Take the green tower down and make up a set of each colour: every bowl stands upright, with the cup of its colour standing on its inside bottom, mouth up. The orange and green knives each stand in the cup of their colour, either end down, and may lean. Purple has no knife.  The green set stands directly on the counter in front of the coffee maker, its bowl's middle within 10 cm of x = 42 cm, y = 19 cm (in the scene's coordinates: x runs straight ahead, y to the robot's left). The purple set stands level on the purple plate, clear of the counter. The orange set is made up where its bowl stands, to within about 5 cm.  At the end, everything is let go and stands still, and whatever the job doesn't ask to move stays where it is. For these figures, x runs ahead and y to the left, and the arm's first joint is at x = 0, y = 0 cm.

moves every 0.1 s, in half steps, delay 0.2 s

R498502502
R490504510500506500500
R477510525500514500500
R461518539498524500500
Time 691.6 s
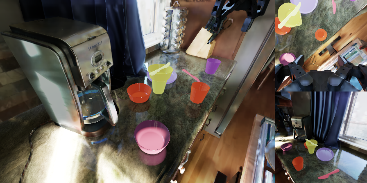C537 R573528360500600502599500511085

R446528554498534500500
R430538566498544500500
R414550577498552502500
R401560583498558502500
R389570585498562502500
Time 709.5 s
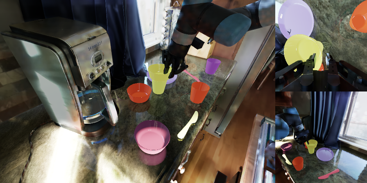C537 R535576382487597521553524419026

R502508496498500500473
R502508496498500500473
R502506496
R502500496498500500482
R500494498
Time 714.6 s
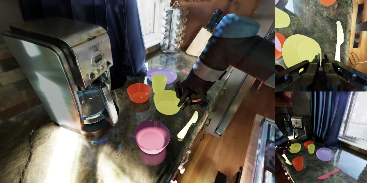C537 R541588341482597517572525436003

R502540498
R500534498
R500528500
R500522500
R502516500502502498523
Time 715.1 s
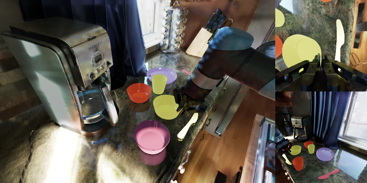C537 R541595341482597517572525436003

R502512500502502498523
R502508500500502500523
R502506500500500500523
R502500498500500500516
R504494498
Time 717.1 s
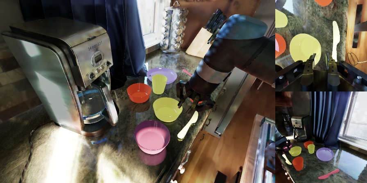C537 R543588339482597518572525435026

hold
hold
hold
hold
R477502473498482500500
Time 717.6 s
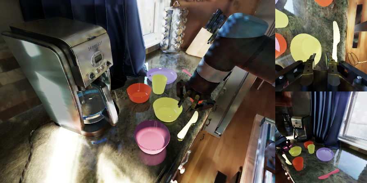C537 R543587339482597518572525436026

R433502408498440498500
R395504337496400498500
R390504313496388498500
R413504345496408500500
R445504392498438500500
R470502437498466500500
R485502466500482500500
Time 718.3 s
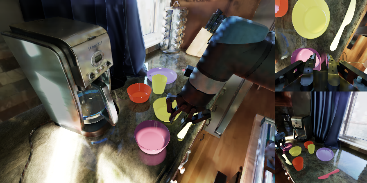C537 R532587322478597509591524466026

R491502482500492500500
R496502490
R498502494
hold
hold
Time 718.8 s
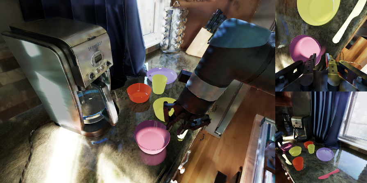C537 R528588314477597505595524480026

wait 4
R498510502
R496520500
R494530500
R492538500
R492544500
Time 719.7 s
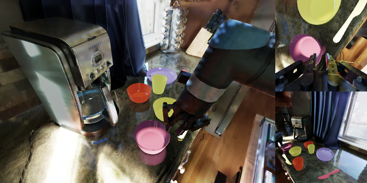C537 R528588314477597505595524480026

R492546500
R492546498
R492546498
R494538498
R496530498
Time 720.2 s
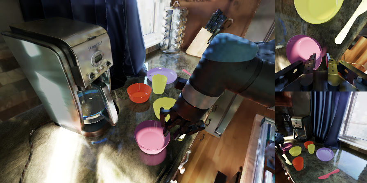C537 R526593315476597505595524480026

R498522498
R500514498
R502510498500500500474
R502508498500500500474
R502506498500500500474
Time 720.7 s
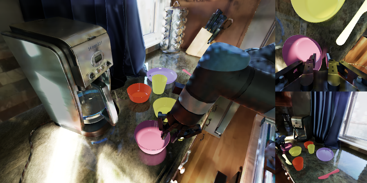C537 R525598315476597505595524480026

R502504498
R502498498500498500483
R502492498
R502480498
R500470500
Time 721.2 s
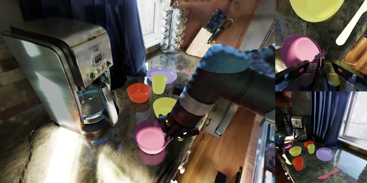C537 R525599315476597505595524480003

R500462500
R498454500
R498452500
R498450502
R496448502
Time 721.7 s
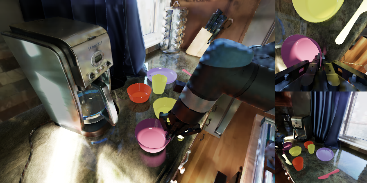C537 R526596314477597505595524480003

R496448502
R496448502
R498448502
R498458500
R498468500
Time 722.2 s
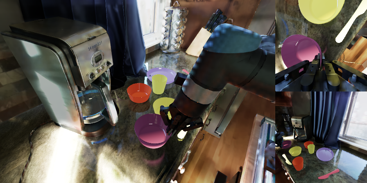C537 R526589314477597505595524480003

R498478502
R498486502
R496490502
R496492502
R498494502
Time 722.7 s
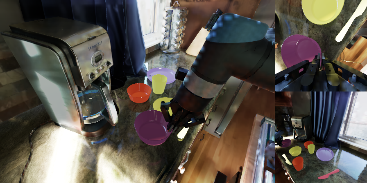C537 R526585314477597505595524480003

hold
hold
hold
hold
R495496522500506498497
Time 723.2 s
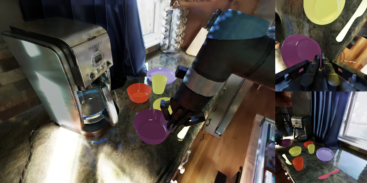C537 R525584315476597505595524481003

R480482581500520498497
R469458669500540498497
R470434773500562498497
R477442743500554498497
R504428812500568496497
R513448738500552496497
R547436801500564496497
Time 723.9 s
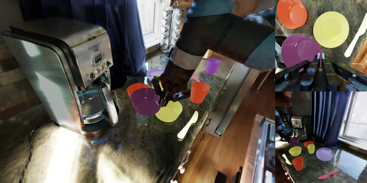C537 R521577340478597510589524462003

R545452731500550498497
R581442784500562498497
R571458716500546498497
R602450749498554498497
R584464686498540498497
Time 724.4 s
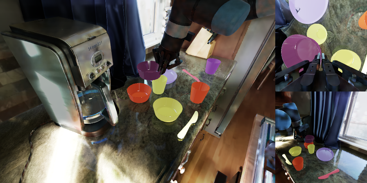C537 R526568379483597516575523438003

R602462693498544498497
R593470659498536498497
R572480616500528498497
R548488575500518498497
R527496541500510498497
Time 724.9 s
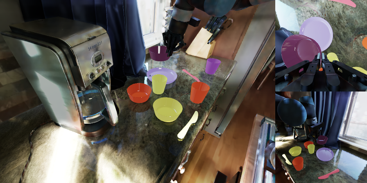C537 R540562409488597518559522422003

R513500520
R506504510
R502504506
R502504502
hold
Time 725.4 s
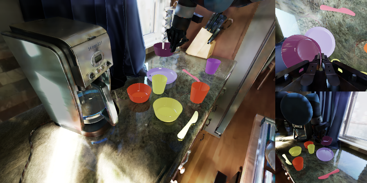C537 R544560416489598519554522419003

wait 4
R498512498
R500524498
R500534498500500502497
R500542498
R500546500
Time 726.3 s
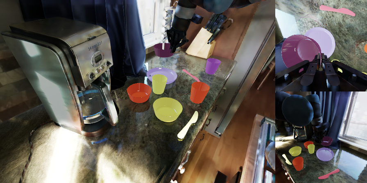C537 R545561417490598519554522419003

R500548500
R500550500
R500550500500500502497
R500550498
R500550498
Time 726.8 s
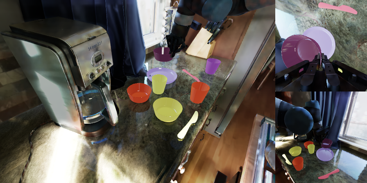C537 R545568417489598519554522419003

R500550498
R500552500500500502497
R500552500
R500552500
R500550500
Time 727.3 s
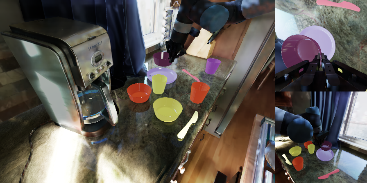C537 R545575417488597519554522419003

R500550498
R500550498498500502497
R500550498
R500550500
R500550500
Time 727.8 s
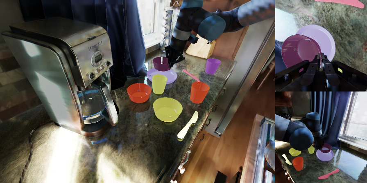C537 R545582417488597519553523419003

R500550500
R502550500
R502548498
R502546498
R500540498
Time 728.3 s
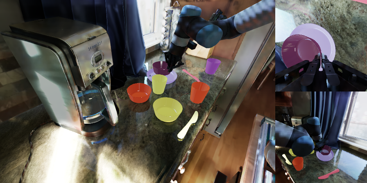C537 R545589417487597518553522418003

R500534500
R500528500
R500522500
R500516498500500502523
R500512498500500502523
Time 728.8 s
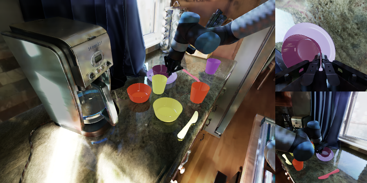C537 R545595417487597518553522418003

R500508498500500502523
R500506500500500502523
R502498498500500500516
R502494498
R504484496
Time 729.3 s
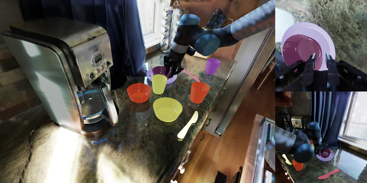C537 R545597417487597518553523418025

R504474494
R504466494
R504460494
R504458494
R506456494
